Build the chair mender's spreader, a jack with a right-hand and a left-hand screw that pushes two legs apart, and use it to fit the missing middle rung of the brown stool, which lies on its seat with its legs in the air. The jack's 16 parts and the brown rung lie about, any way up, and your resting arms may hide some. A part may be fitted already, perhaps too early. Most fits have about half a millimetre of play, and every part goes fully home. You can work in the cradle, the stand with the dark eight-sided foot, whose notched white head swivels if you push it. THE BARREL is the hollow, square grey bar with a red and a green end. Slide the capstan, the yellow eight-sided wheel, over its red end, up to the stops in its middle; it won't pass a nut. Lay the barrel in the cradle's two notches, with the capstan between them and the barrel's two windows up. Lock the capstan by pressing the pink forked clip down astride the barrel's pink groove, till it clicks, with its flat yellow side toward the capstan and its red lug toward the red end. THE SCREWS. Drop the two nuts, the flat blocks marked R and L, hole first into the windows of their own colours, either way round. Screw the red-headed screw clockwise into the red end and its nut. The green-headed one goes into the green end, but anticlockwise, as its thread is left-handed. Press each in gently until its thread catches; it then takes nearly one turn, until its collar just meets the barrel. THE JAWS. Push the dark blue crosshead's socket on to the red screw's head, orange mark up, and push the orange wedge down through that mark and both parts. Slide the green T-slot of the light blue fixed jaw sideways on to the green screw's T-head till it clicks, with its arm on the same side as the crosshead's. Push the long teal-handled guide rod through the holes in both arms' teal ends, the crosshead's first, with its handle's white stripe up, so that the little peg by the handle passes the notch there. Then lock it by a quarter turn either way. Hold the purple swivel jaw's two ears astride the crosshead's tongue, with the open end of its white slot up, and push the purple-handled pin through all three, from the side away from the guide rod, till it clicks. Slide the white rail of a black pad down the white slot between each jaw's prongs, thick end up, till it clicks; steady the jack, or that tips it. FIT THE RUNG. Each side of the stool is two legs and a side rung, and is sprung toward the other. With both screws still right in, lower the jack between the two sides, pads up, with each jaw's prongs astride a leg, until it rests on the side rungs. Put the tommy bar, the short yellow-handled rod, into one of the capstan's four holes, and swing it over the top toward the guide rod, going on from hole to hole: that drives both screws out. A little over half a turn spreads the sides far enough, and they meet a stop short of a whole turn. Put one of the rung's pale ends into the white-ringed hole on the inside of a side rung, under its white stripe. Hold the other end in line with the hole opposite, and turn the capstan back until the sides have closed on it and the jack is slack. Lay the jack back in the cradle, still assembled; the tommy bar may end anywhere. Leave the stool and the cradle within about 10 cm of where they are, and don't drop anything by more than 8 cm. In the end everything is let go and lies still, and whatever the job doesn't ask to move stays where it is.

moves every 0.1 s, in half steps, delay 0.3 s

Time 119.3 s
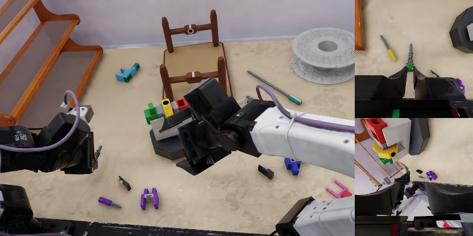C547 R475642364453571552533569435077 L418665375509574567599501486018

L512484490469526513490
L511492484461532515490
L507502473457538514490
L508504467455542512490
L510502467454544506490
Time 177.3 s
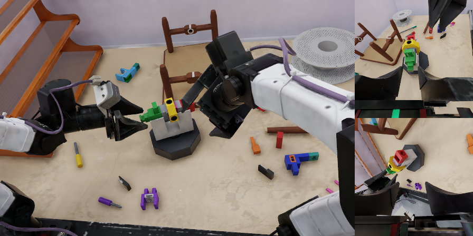C547 R491638378466578553568559457077 L457643391593521529525521406045

L499508496
L498506498
L498504498
hold
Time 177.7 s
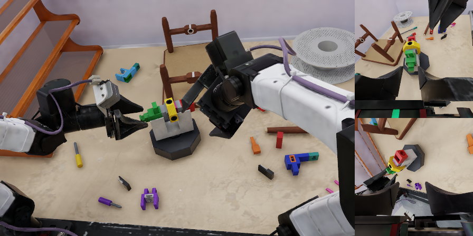C547 R491638378466578553568559457077 L457642391593521530525522406045

L500504498
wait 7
L500502498498500500460
L504502501500500500460
L504502501500500500466
L502502500500500500485
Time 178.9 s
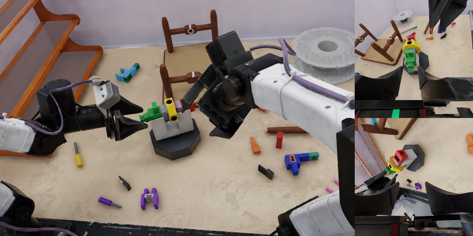C547 R491638378466578553568559457077 L457643391593521530525522406040

L502502500500500500485
L502502500500500500485
L505502505486500497490
L505502507471500493490
L505502507457500490490
L503500505450500487490
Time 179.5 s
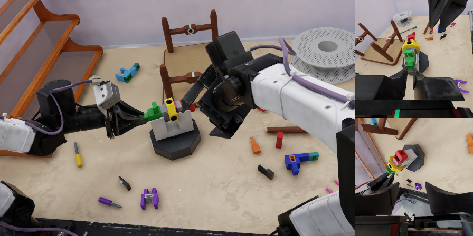C547 R491638378466578553568559457077 L457643391593521530525521406016

L501500504443500488490
L499500504441500487490
L502500502455500492490
L502500498470502495490
